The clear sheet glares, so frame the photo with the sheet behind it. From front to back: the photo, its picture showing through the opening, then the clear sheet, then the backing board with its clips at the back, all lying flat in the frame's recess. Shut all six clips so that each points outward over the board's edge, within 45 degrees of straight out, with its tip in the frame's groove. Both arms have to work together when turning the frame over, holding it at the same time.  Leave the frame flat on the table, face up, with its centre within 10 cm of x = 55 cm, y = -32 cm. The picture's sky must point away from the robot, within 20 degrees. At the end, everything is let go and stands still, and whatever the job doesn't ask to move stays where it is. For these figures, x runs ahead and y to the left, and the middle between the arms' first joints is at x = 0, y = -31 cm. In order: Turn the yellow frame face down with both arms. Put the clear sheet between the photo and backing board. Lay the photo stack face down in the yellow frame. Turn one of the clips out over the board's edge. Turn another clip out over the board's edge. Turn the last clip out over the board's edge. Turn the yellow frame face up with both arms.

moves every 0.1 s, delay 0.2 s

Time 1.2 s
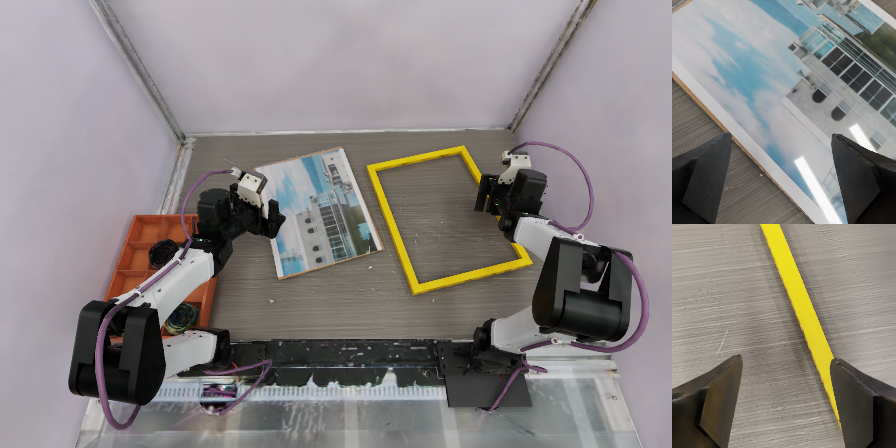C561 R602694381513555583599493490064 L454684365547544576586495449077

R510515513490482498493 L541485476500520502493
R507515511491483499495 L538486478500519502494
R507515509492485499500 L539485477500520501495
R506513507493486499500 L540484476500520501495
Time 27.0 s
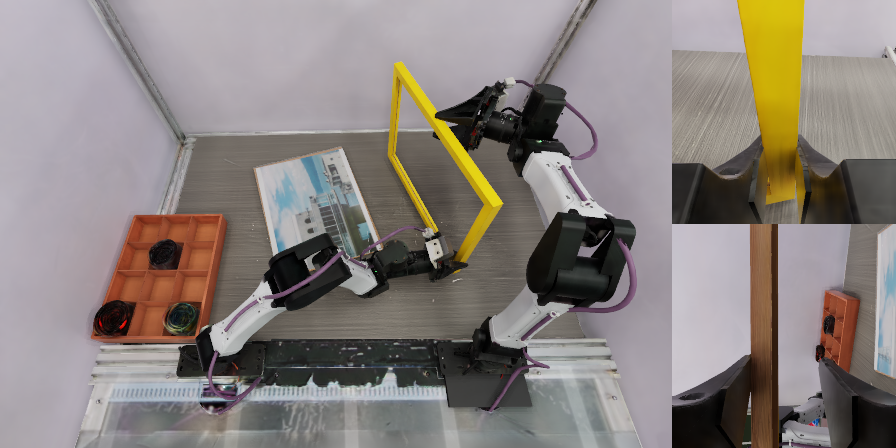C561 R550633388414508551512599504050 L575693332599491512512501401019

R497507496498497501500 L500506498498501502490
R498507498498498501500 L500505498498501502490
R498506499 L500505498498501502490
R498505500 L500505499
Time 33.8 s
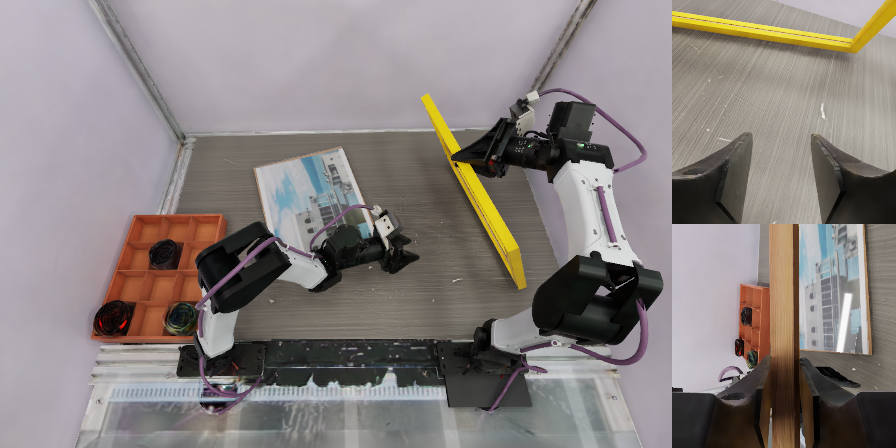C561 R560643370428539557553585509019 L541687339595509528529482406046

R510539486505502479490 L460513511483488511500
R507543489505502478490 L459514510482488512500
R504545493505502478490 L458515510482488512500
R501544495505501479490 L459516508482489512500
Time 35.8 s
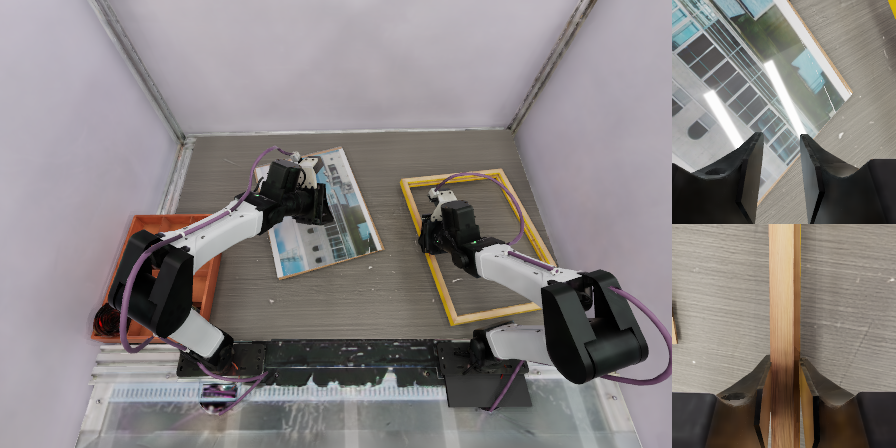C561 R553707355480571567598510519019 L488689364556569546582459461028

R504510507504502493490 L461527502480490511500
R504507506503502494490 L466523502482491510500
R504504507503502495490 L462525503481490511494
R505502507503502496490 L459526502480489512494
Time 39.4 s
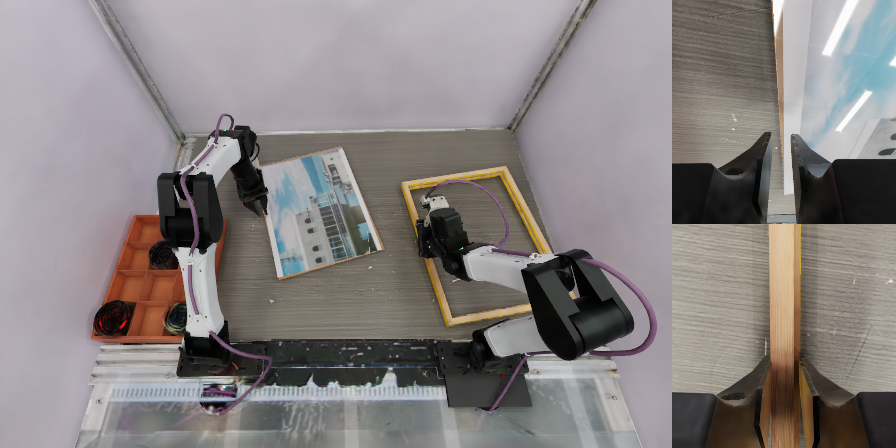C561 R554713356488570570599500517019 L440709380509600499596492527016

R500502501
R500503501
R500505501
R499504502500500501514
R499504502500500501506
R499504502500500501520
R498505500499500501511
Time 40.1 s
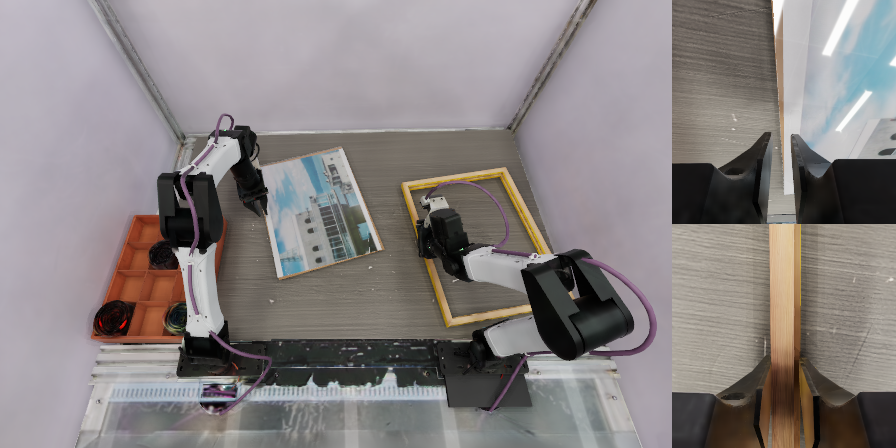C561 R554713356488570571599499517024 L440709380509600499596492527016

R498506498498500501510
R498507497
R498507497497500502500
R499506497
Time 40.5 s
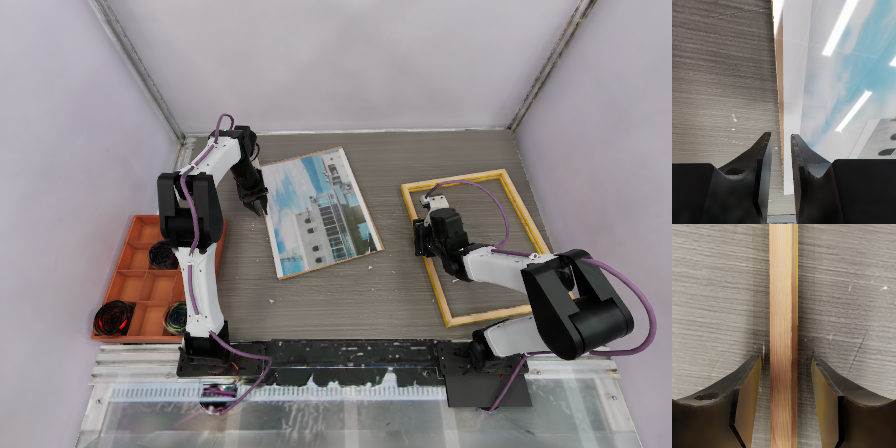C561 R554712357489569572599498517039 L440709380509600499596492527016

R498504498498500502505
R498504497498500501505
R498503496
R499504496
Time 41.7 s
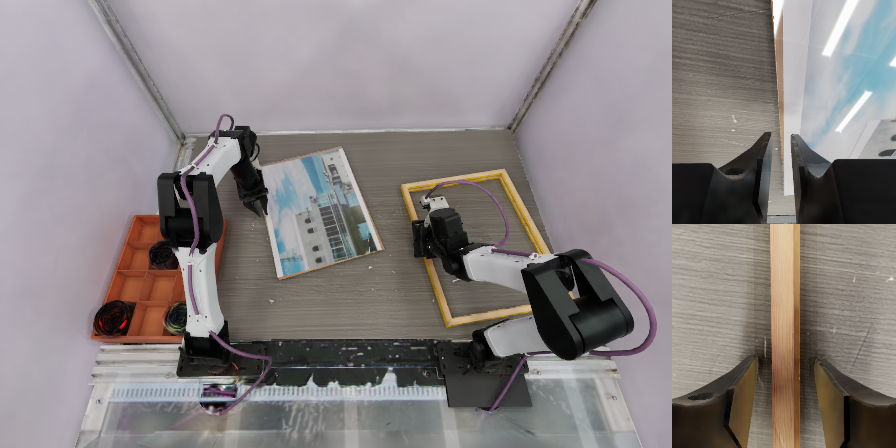C561 R554712355488571569599500517043 L440709380509600499596492527016

R487454518489494519508
R478470520485492521505
R470484524483490522508
R466491527483490522505
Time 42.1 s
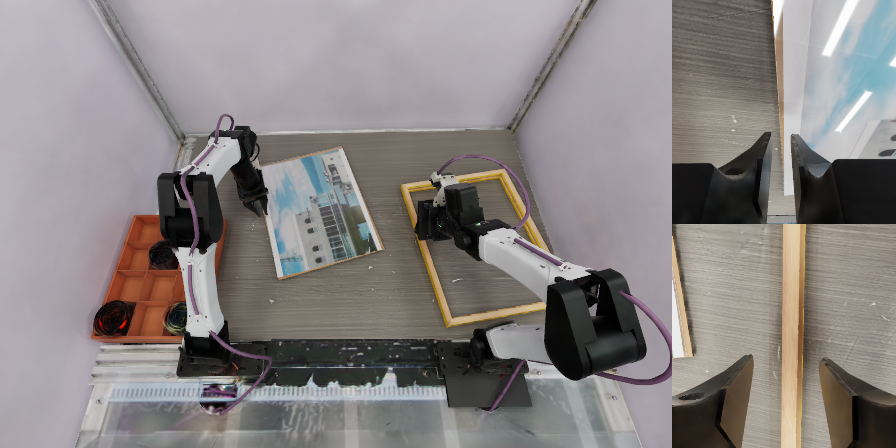C561 R553697361477573565597514519051 L440709380509600499596492527016

R473490521488493518500
R473484525491493518505
R472481528491494519505
R477481528494495517500
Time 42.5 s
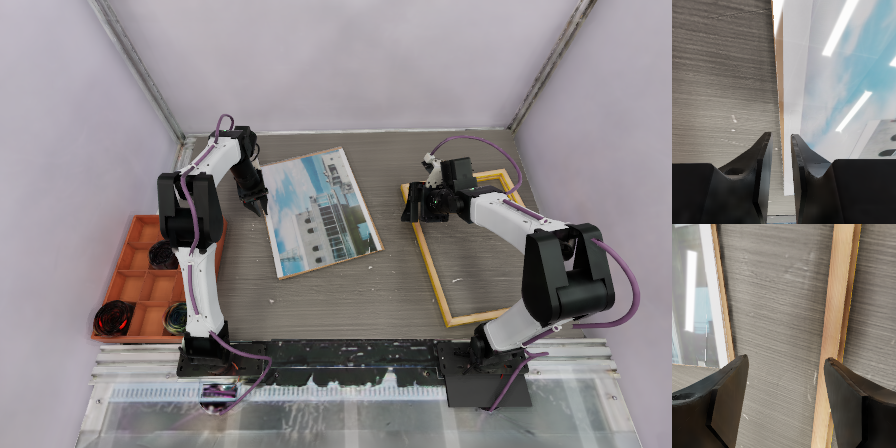C561 R545698368459578548591535521058 L440709380509600499596492527016

R476483530492495518505
R475484528491494519505
R478482527493495517500
R476482529492494518505
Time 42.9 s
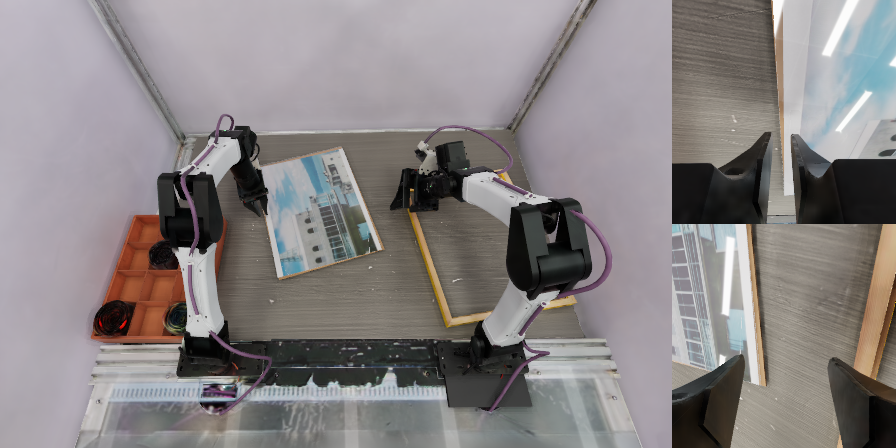C561 R538697377446575539584550521065 L440709380509600499596492527016

R475481527490494519505
R478480525492495517500
R477482526491495518505
R477482524488494520505
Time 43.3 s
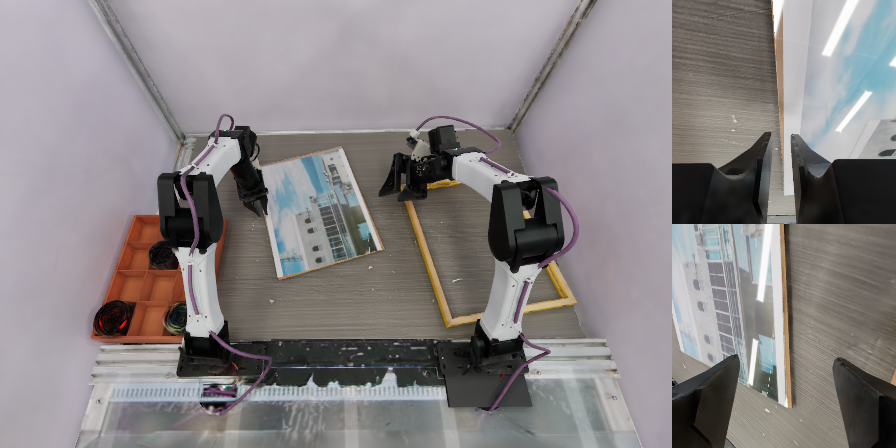C561 R530696387434569529575564519071 L440709380509600499596492527016

R480481523491495518500
R479482524490494519505
R480483517489494518505
R480480520491494518500
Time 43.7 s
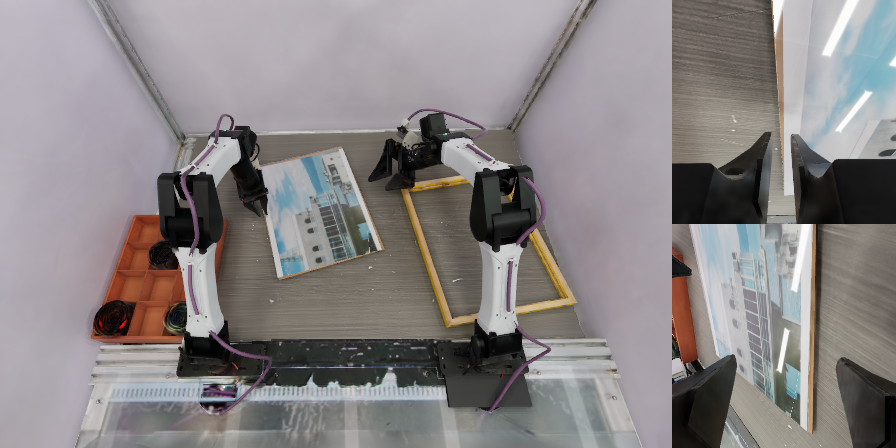C561 R523696396423561520564576515076 L440709380509600499596492527016

R482487512491495517505
R483491503490495516505
R484492501491495515500
R484491502493495513500
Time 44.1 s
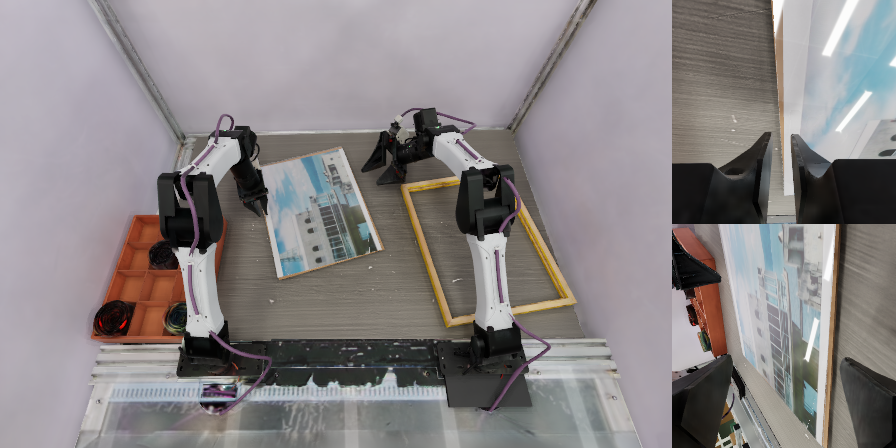C561 R518697403415551512552585509082 L440709380509600499596492527016

R487489502496495512500
R489488499497496510500
R489488497498496509500
R489489497499496509500
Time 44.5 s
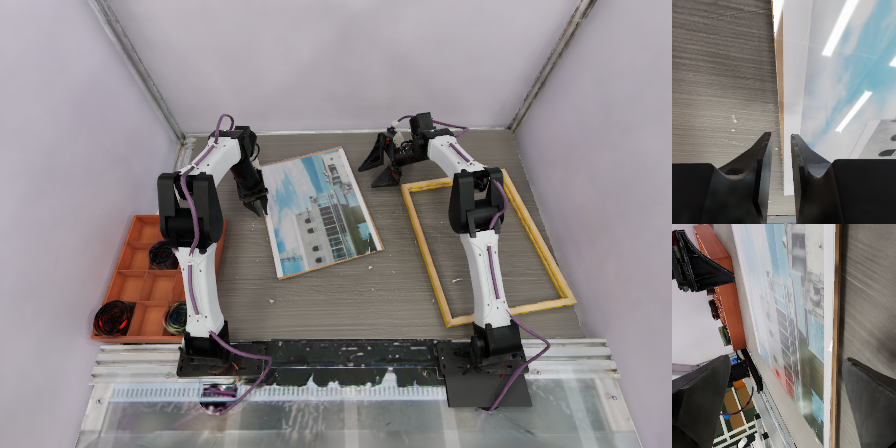C561 R515700404411544507544590503084 L440709380509600499596492527016

R488491498500496509500
R489492500501496508500
R491490500502496507500
R493487501503496506500
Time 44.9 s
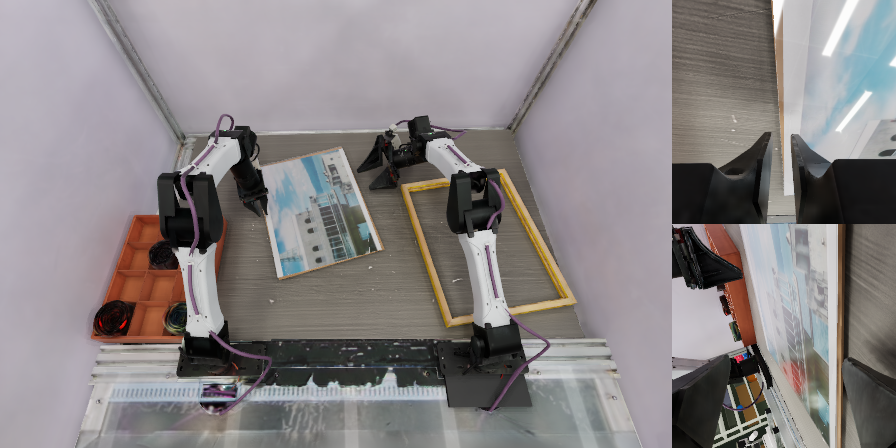C561 R514701403409540504540591499084 L440709380509600499596492527016

R494484501504497505500
R494483501504497505500
R495483499503497505500
R495484500503497504500
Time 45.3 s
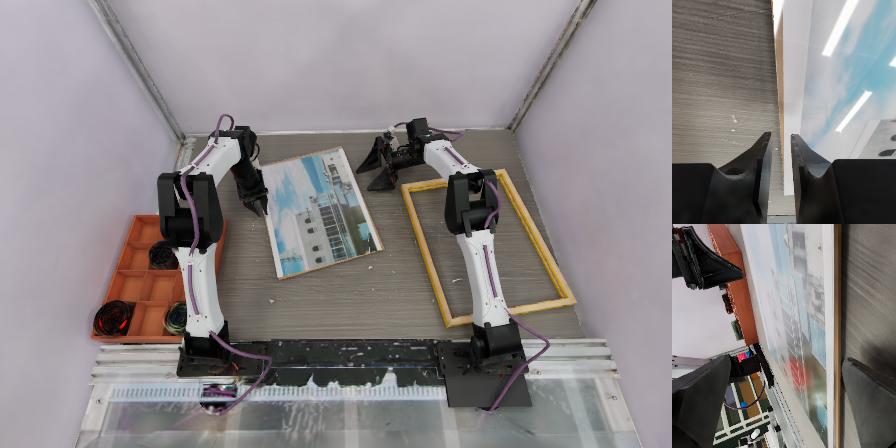C561 R513702404408539503539592498084 L440709380509600499596492527016

R496487500503498503500
R498493500
R500500498
R501502499
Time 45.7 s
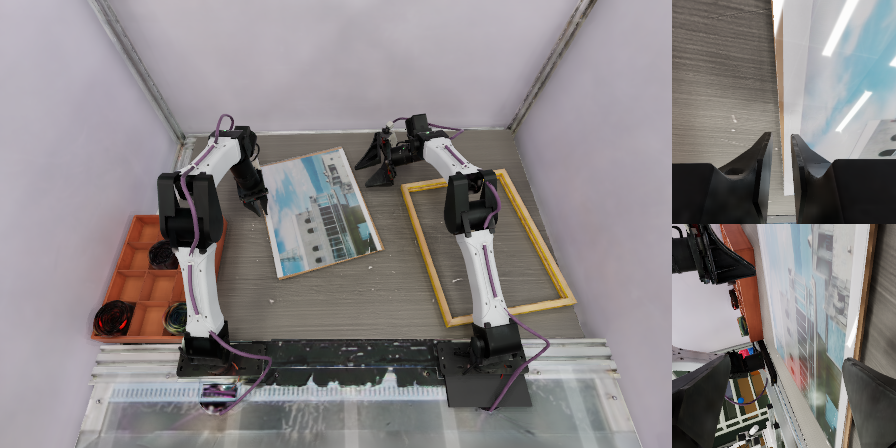C561 R512698404406535502535594502084 L440709380509600499596492527016

R502502499
R502502499
R501502499
R501502499
R501502499
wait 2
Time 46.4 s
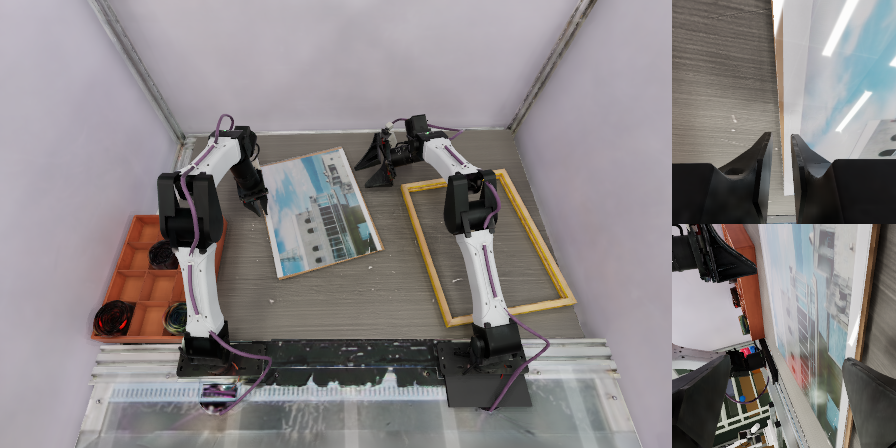C561 R511698403406535501535594501084 L440709380509600499596492527016

R501497502
R501497502
R501497502
R500498502 L500500499
R500500502 L499501498
R500503502 L499503497501498500500
R500506502 L500505497
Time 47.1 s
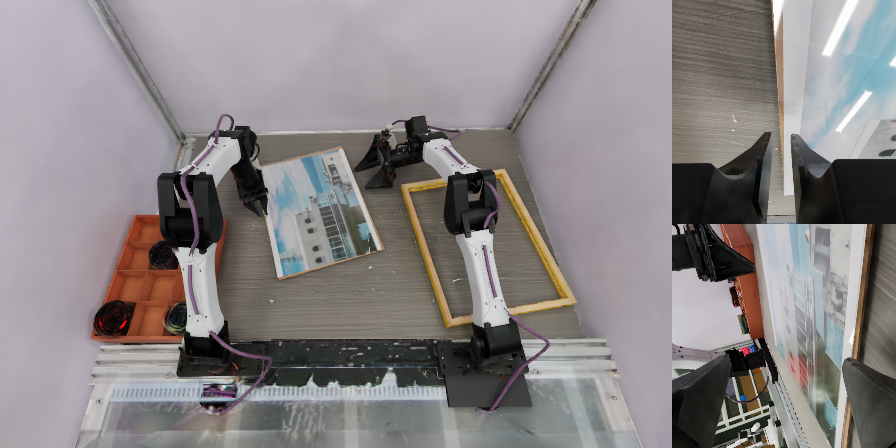C561 R512699403406535501535594501084 L440709380509600499596492527016

R500510502 L500505500502498500500
R500514502 L500505504503498500500
R501517501 L500506506503498500500
R501518501 L500507504503498499500
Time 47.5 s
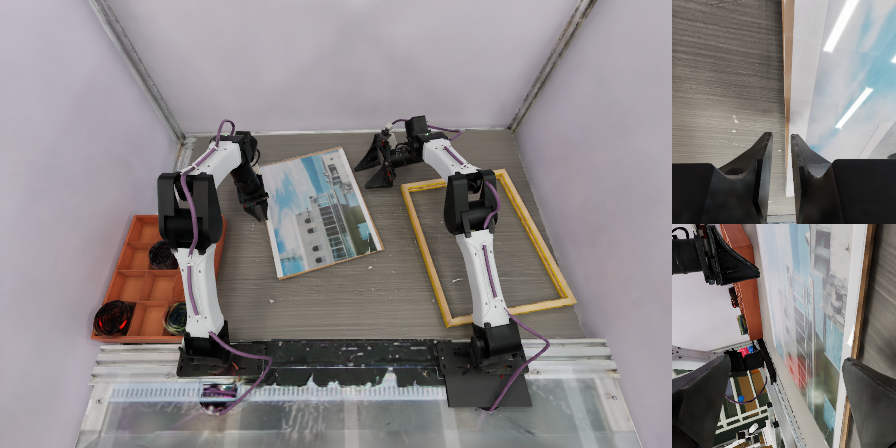C561 R511699403406535501535594502084 L440712377508600497596493527016

R501519500 L500506504
R500521500 L500506504
R500523499 L500507505
R500523499 L499507504
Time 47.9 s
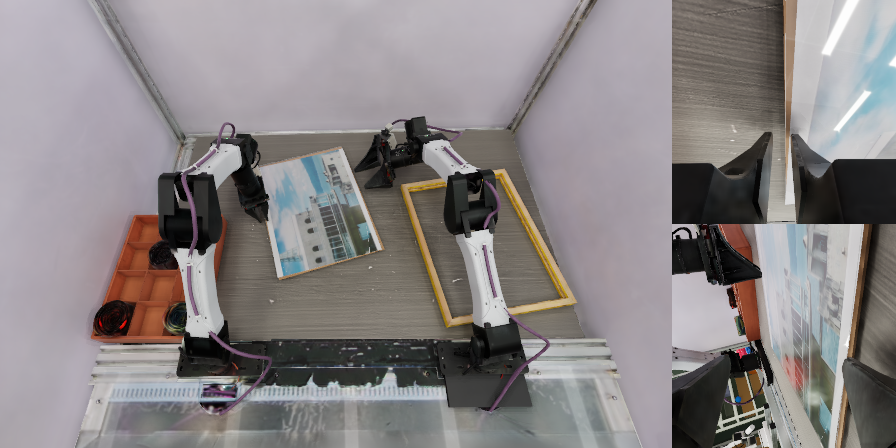C561 R511700404406534502534594503084 L440714377509600498596492528016

R501524499 L499508504
R501523499 L499510505
R501523499 L499510505
R500523498497500499500 L499510505
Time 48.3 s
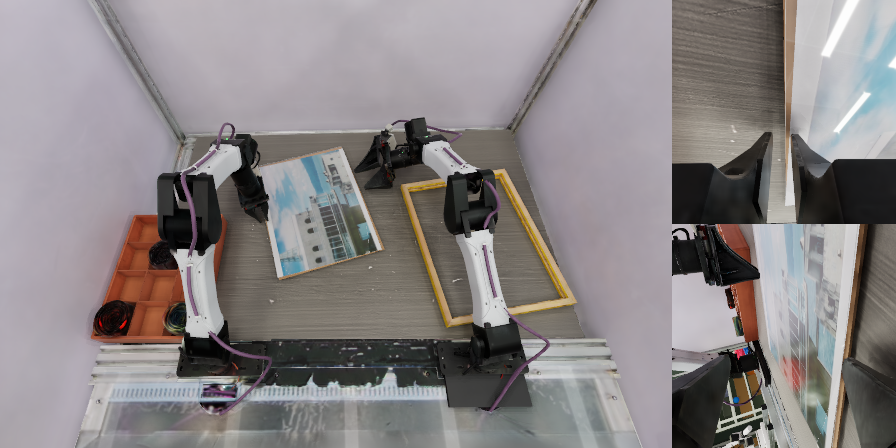C561 R511701404406534502534594504084 L440714377509600499596492528016

R500523498497500499500 L499510504
R501523498496500499500 L499509505
R501522498496501499500 L499509505
R501522498496501499500 L500509504
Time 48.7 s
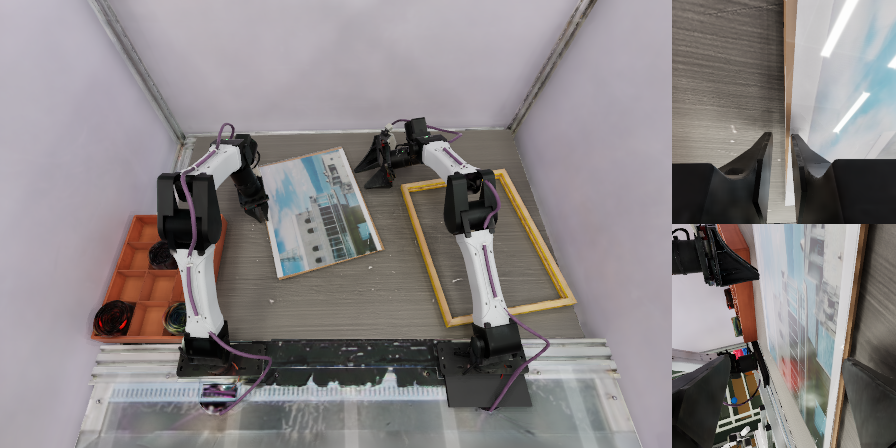C561 R511701404406534503534594505084 L440714377509600499596491528016

R500520498496500499500 L500509504
R500513499 L500509504
R500506501 L500509504
R501506501 L500509504
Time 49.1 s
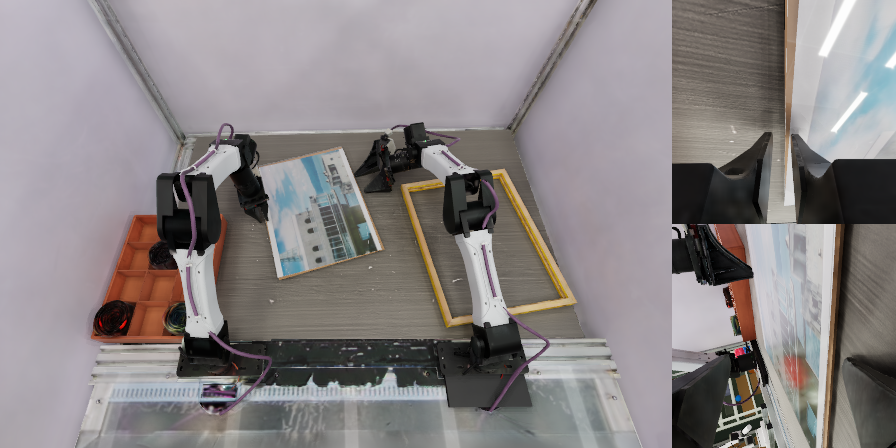C561 R511705403406533501533594503084 L440714377510600499595491529016

R501506501499501497500 L500509504
R501506501 L500509504
R501506501 L500509504
R501505501 L500509504
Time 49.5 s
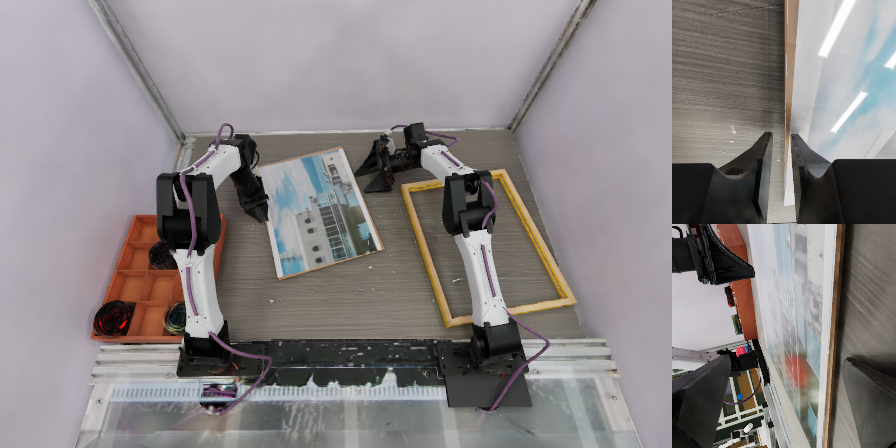C561 R511705403406533501533594503084 L440714377510600499595491529016

R501505500 L500508504
R501505500 L500509504
R501505500 L500508504
R501505500 L500508504
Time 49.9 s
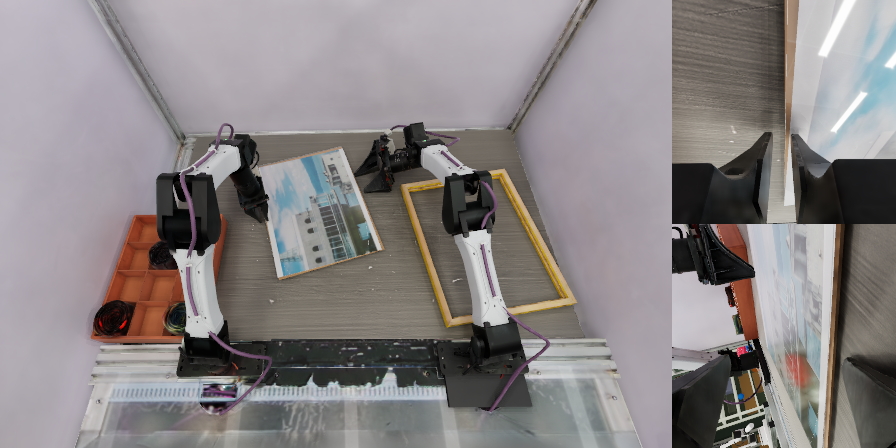C561 R511705403406533501533594502084 L440714377510600499595491529016

R501505500 L500509504
R501505500 L500508504
R501505500 L500509504
R501504500 L500509504
R501504500 L500509504
R501504500 L500508504
R501504500 L500507504
R501504500 L500506504
R501504500 L501505505
R501504500 L503503505
R501504500 L507503507
R501504500 L511503508
R501504500 L515503510
R501504500 L519503511
R501504500 L522503510
R501504500 L522503508
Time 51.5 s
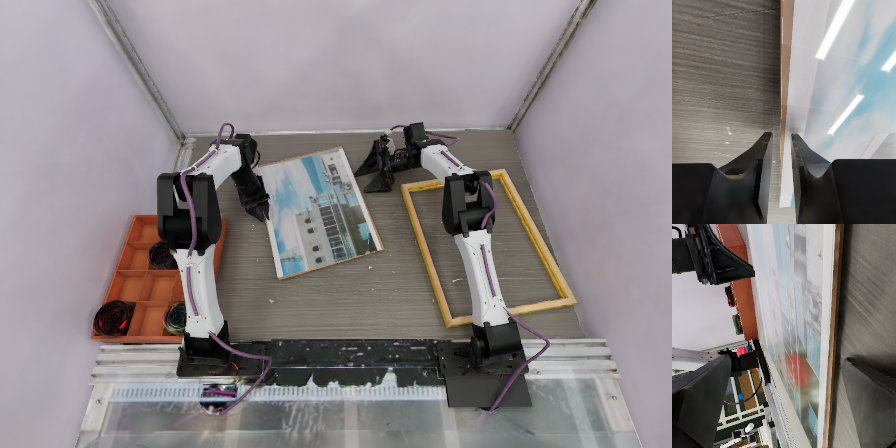C561 R511705403406533501533594502084 L441714379510600501595490530016

R500504500 L522504506
R500504500 L521504504
R501504500 L518504502497501500500
R501504500 L516504500497501500500
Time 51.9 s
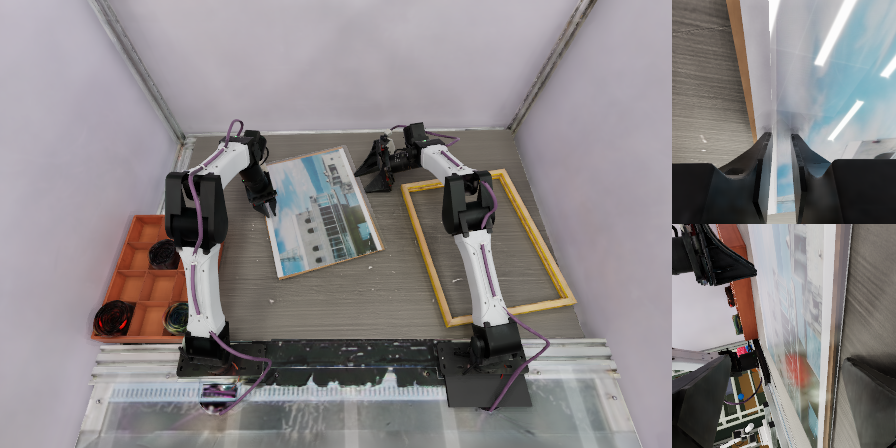C561 R511705403406533501533594502084 L446714382509600503595491530016

R501504500 L516504500497501500500
R501504500 L517504500497501500500
R501504500 L517504500497501500500
R501504500 L517504500497501499500
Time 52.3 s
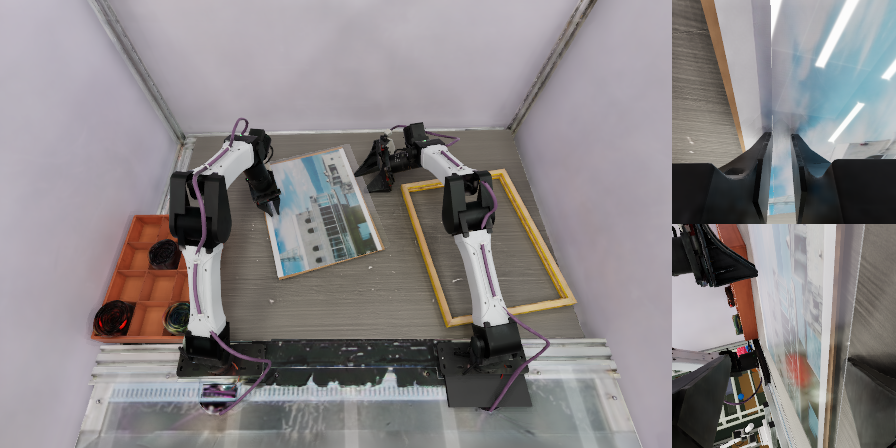C561 R511705403406533501533594502084 L448713383508600503595491530016

R501504500 L516504499496501499500
R501504500 L514504498496501499500
R501504500 L513504497496501499500
R501504500 L512504497497502499500
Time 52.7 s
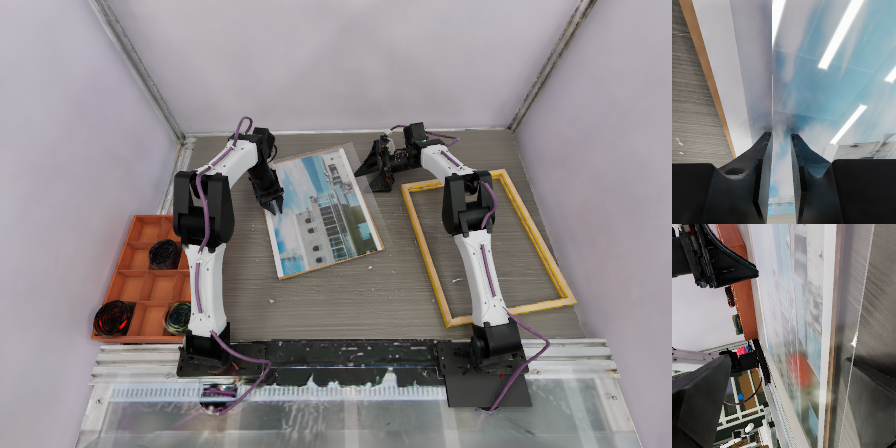C561 R511705403406533501533594502084 L450713384508600503595492530016

R501504500 L511504496497502499500
R501504500 L511504496497502499500
R501504500 L511504496497502499500
R500504500 L510504497497502499500
R500504500 L507504496497501499500
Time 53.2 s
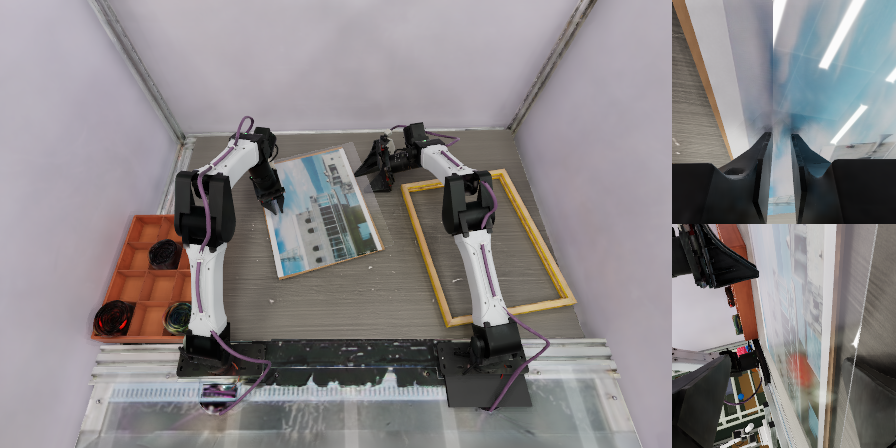C561 R511705403406533501533594502084 L451713384507600503595492530016

R501504500 L504504496
R501504500 L502504496
R501504500 L502504496
R501504500 L502504496
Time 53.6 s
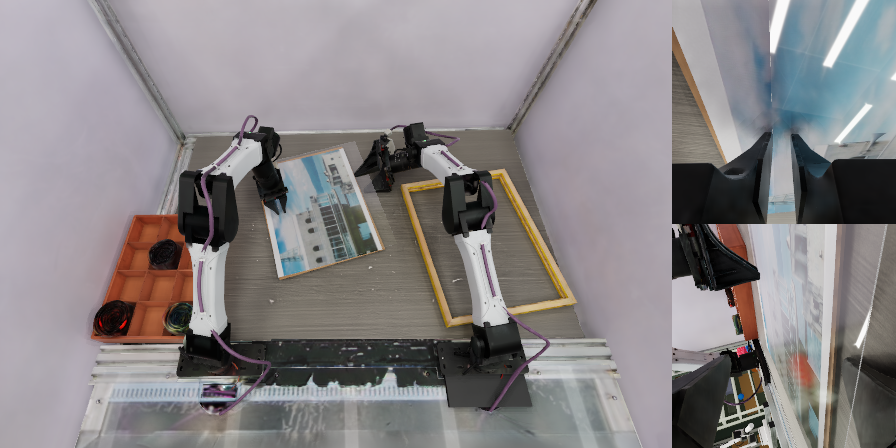C561 R511705403406533501533594502084 L452713384507600502595492529016

R501504500 L502504496
R501504500 L502504496
R501504500 L501504497
R501504500 L501504496
R501504500 L501504497
R501504500 L501504497
R501504500 L501504497
R500504500 L501504497
R500504500 L501505498
R501504500 L500506499
R501504500 L500507500
R502503500 L500508501
R504502501 L500507500
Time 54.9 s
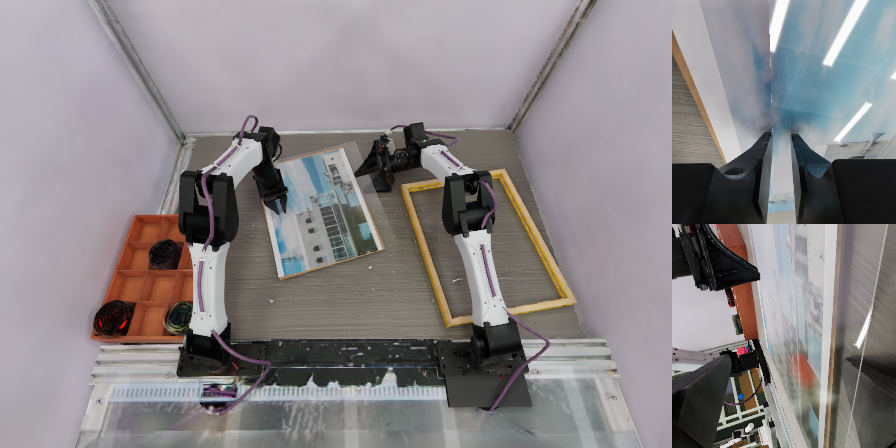C561 R511705403406533501533594502084 L453713384508600502595492529016

R506501502 L500507500
R506500502 L500507500
R507498502 L500507501
R506495502499500502500 L499507501500500498500
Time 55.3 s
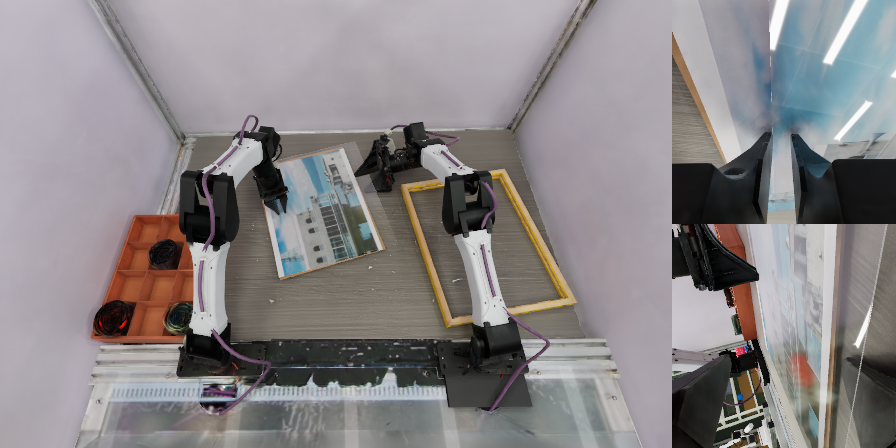C561 R511705403406534501534594502084 L453713384508600501595492529016

R506492503499501503500 L499507501501500496500
R506486503498501506500 L499507501502500494500
R506480503498501508500 L499507501503500491500
R506472502499501510500 L499507501504501489500
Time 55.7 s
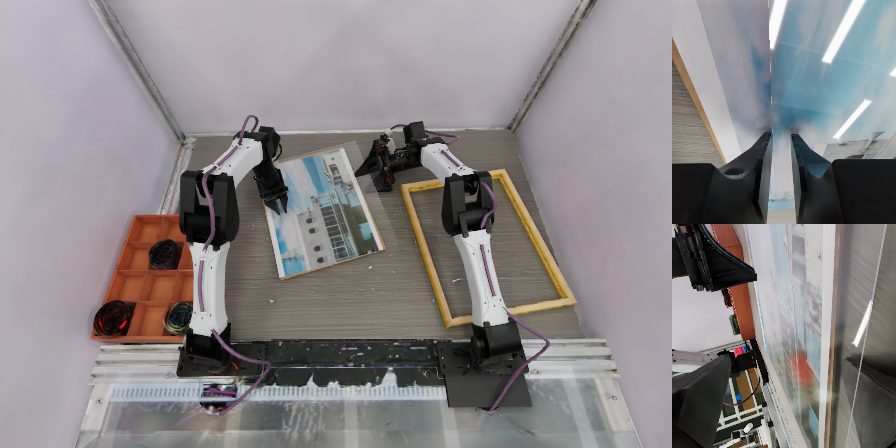C561 R512705403406535500535594502084 L453714384510600501595491530016

R506464501501500513500 L499506501505501489500
R505456500504501513500 L500506502505502489500
R503448499506501513500 L500507502505502489500
R501443500508507513494 L500507501504502491500
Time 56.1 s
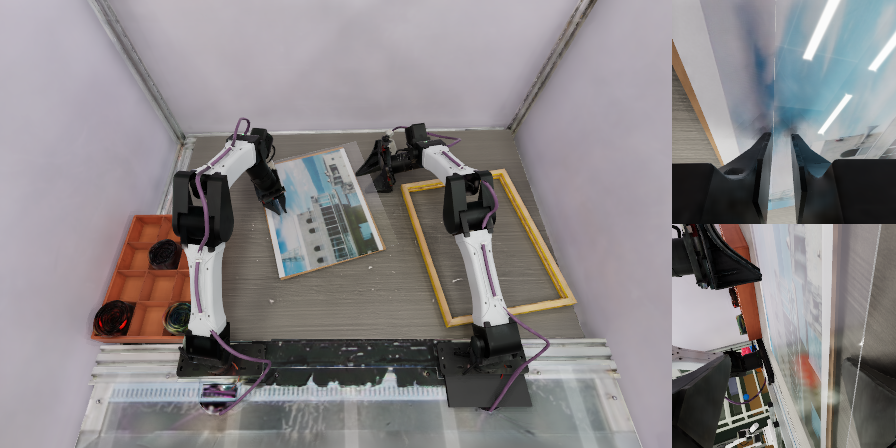C561 R512705403405531501531595500084 L453713384519598503593481531016

R500439502510511513494 L500507502504503493500
R499436503512517513485 L499507502504503496500
R497432508514519513489 L499507501504503498500
R496433511517520512476 L497508501504503499500
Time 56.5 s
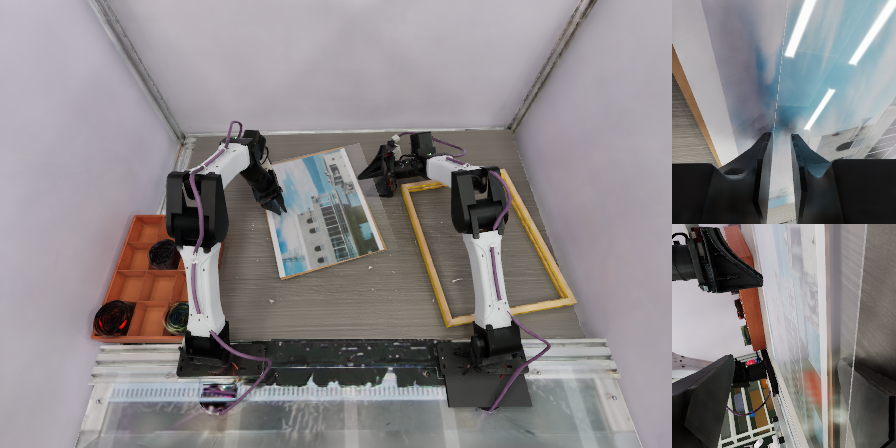C561 R513705401405530511530595496077 L454713384528596505590472532016

R494429512518512511483 L496508501503502500500
R493428511517504511488 L496508501503502501500
R491428508516498511500 L495508501503502502500
R490433501517501509500 L494508501503502502500
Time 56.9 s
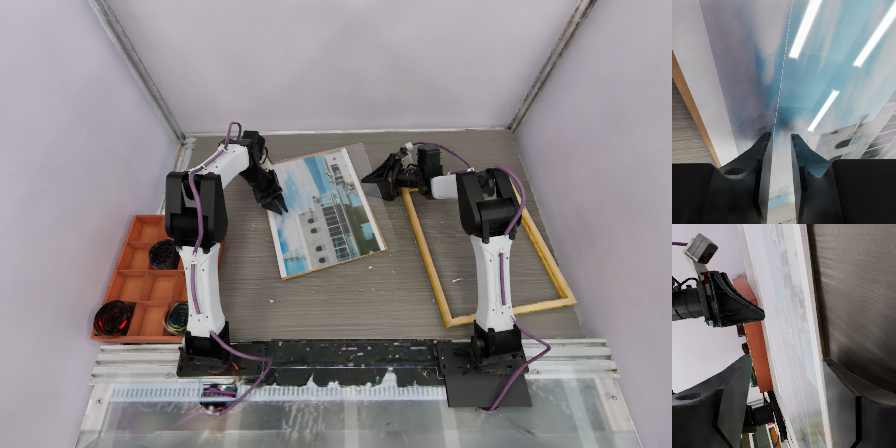C561 R516706402411531534529595491052 L455713384531595506590469531016

R490439498517505508483 L494508501503502502500
R489442496518509506483 L493508501503502503500
R488440499518506507483 L493508501502502503500
R487437501519504508494 L493508501502502503500
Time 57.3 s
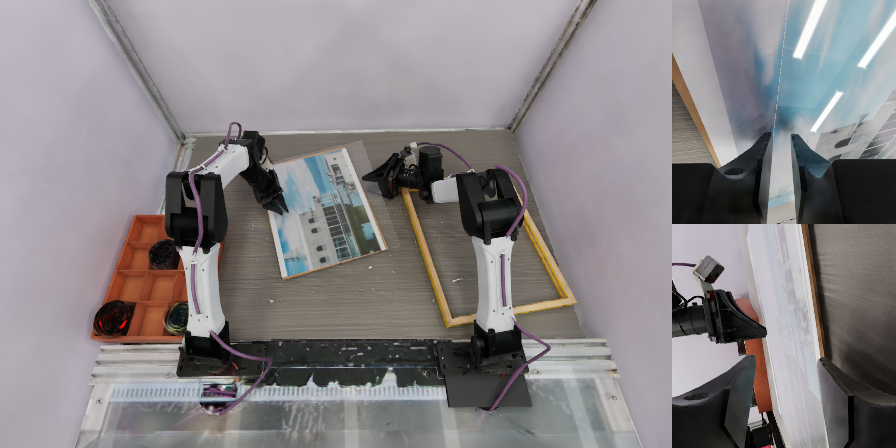C561 R516706403416530544530595491041 L455713384532595506589468531016

R489435503518499509490 L493508501503502503500
R490437502516496509493 L493508501503502503500
R490439501515493508480 L493508501502502503500
R490442499514492508484 L493508501502502503500
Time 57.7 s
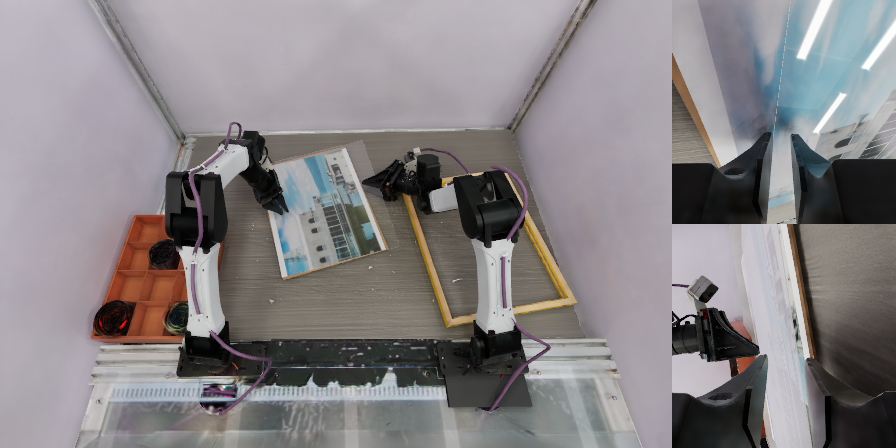C561 R516708404422531554532594492027 L455713384532595506589468531016

R490445498514491507489 L493508501502502503500
R490449496512491507500 L493508501503502503500
R491454495511491506488 L493508501502502503500
R492457495510491505489 L493508501502502503500
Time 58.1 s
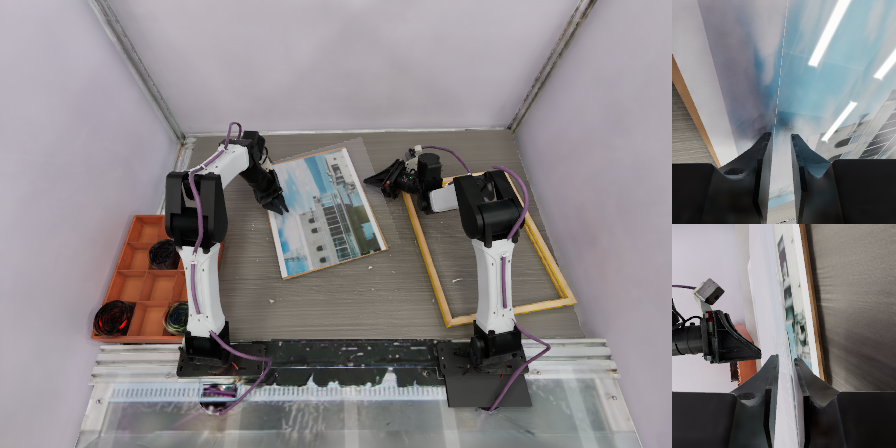C561 R517706405422528556531595496012 L455713384532595506589468531016

R492460495508492505491 L493508501502502503500
R493467494505493504494 L493508501503502503500
R494469494504493504494 L493508501503502503500
R494469494504493503494 L493508501502502503500
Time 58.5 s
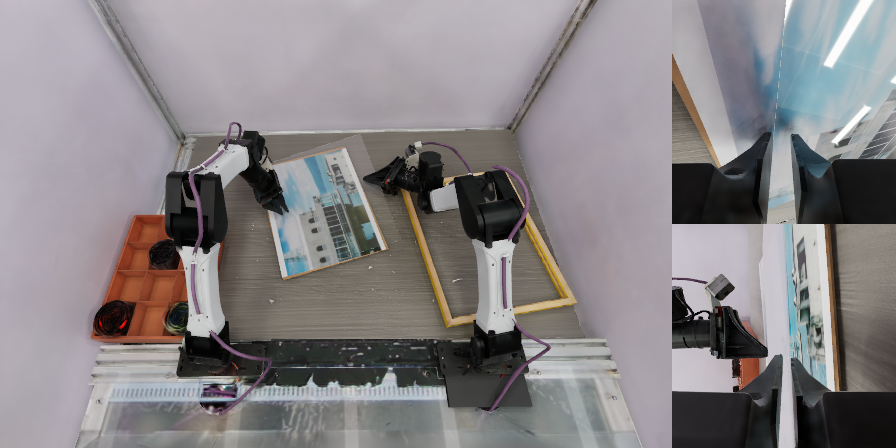C561 R516703405420523556530595502006 L455713384532595506589468531016

R494470494503494503494 L493508501502502503500
R494470494503494503495 L493508501502502503500
R494472494503494503495 L493508501503502503500
R494477495503494503496 L493508501503502503500
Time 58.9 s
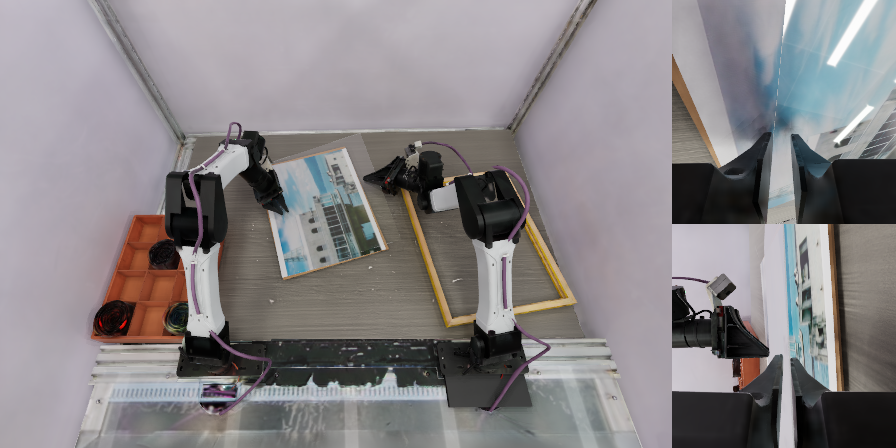C561 R516701405420523556529596503005 L455713384532595506589468531016

R495486496503495502500 L493508501502502503500
R496493497503496501500 L492508501502502503500
R497495497503496501500 L492508501502502504500
R497495498503497501500 L492508501502502504500
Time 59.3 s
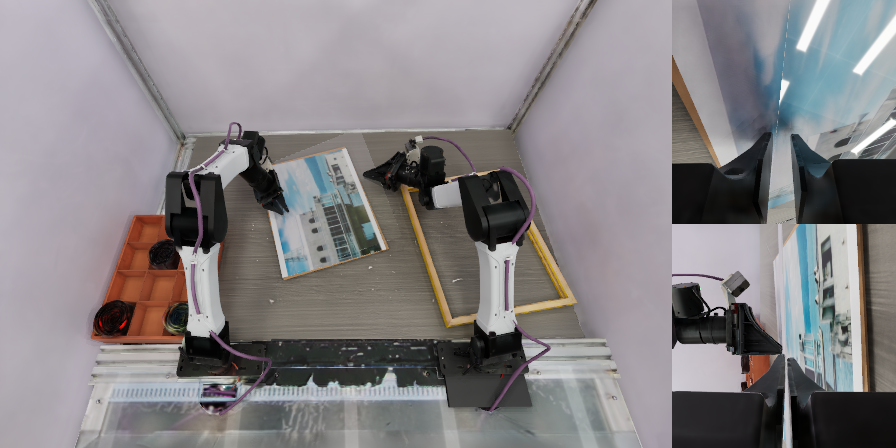C561 R515697405419521555528596504002 L455713384532594506589467531016

R498495499502497501499 L492508501502502503500
R498496500 L492508501502502504500
R499496501 L492508501502502504500
R500497501 L492508501502502504500
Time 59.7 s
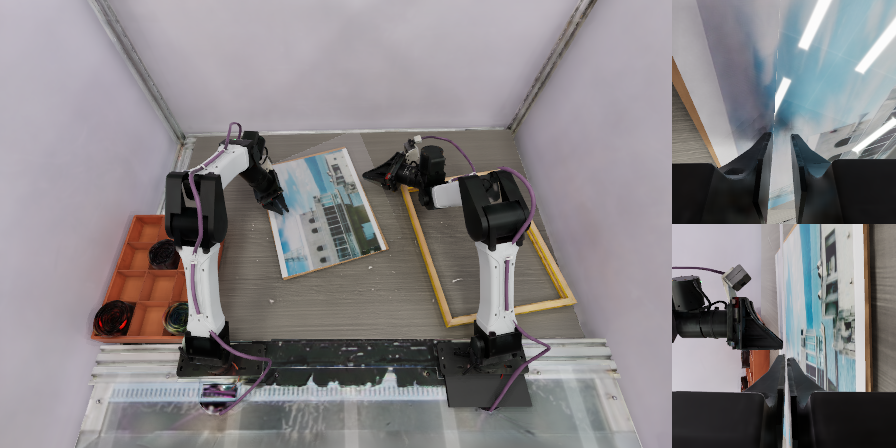C561 R515696404417521552528596505002 L455713384532594506589467531016

R500498501 L492508501502502503500
R500498501 L492508501502502503500
R500498501 L493508501502502503500
R500498501 L492508501502502504500
R500498501 L492508501502502504500
R500498501 L492508501502502504500
R500498501 L492508501502502504500
L492508501502502504500
L492508501502501504500
L492508501502501504500
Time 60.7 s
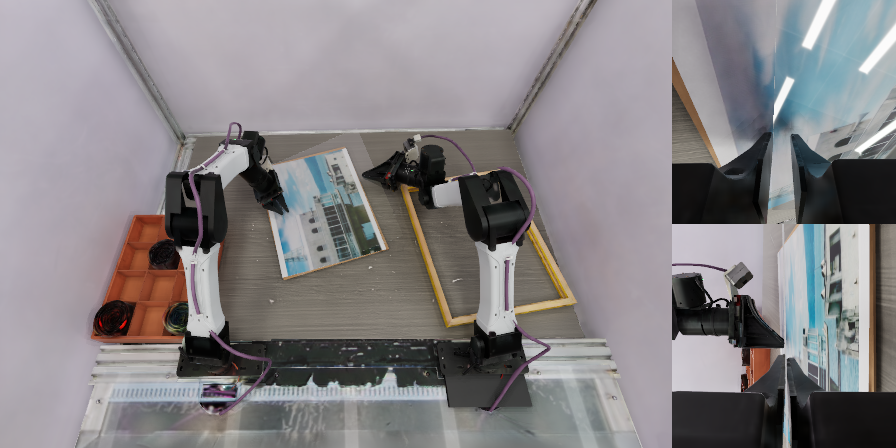C561 R515695404417520552527596506002 L455713384533594506589467531016

L494506501502501503500
L495505501
R498497501 L497498501501500502500
R497494501 L499491501500500501500
R492486501 L499481501
R488478501500499500499 L500470501
R492471502 L498469500
R498465503500499498499 L496468500501500502500
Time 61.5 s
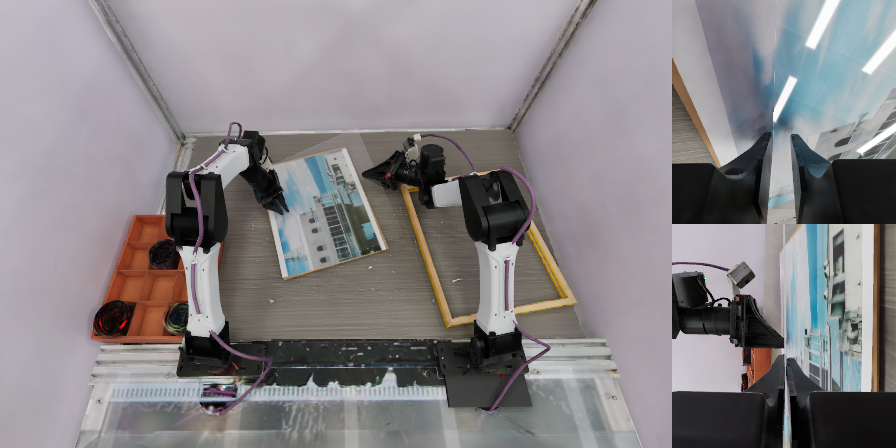C561 R514695404417519552527596507001 L455713384532595505590468531016

R516462508501500497499 L488475499501500505500
R530460512501501497499 L481479498501499508500
R539462514501501497499 L477483498501499511500
R548466514501501497499 L472486497501500513500
